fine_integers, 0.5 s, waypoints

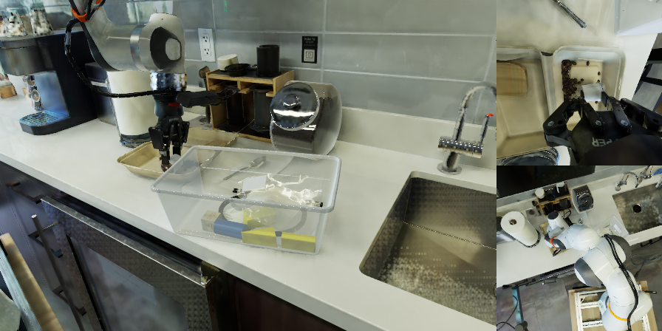R 484 283 43, -19 -8 -98, -91 -35 21, 43. Camera 78 -447 420, 61 65 -45, 71 -70 -6
48439,28343,4286,24385,-16733,-1690,4319

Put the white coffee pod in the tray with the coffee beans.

48608,28399,5373,24411,-16747,-1767,6649
